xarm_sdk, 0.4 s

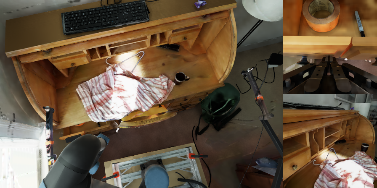R 336 423 88, 49 1 -87, 0 -100 0, 1. Camera 153 36 1260, 32 -9 -94, -26 -96 0
arm.set_servo_cartesian([336.4, 423.0, 88.0, -179.7, -29.1, 0.0])
arm.set_gripper_position(12)

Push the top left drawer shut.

arm.set_servo_cartesian([373.3, 422.0, 83.9, -179.9, -34.6, -0.1])
arm.set_gripper_position(1)
